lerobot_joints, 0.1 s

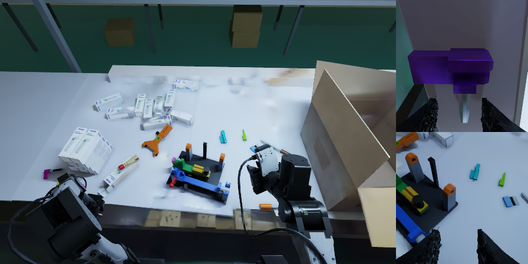R joints 3 51 58 -43 -15 -16, 280 -172 282, 77 30 -57, 41 -91 7, 33. L joints 46 97 52 -46 -1 -37, 183 419 11, -2 -2 -100, 99 -14 -2, 39. Camera -53 -8 872, 62 3 -78, 4 -100 -1
{"right_j1.pos": 2.6, "right_j2.pos": 50.9, "right_j3.pos": 58.2, "right_j4.pos": -43.2, "right_j5.pos": -15.3, "right_j6.pos": -16.3, "right_grip.pos": 35, "left_j1.pos": 45.7, "left_j2.pos": 97.5, "left_j3.pos": 52.3, "left_j4.pos": -46.0, "left_j5.pos": -0.6, "left_j6.pos": -37.0, "left_grip.pos": 41}

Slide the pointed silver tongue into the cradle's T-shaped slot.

{"right_j1.pos": 2.6, "right_j2.pos": 50.9, "right_j3.pos": 58.2, "right_j4.pos": -43.2, "right_j5.pos": -15.3, "right_j6.pos": -16.3, "right_grip.pos": 35, "left_j1.pos": 46.0, "left_j2.pos": 97.7, "left_j3.pos": 52.1, "left_j4.pos": -43.8, "left_j5.pos": -0.2, "left_j6.pos": -36.6, "left_grip.pos": 41}
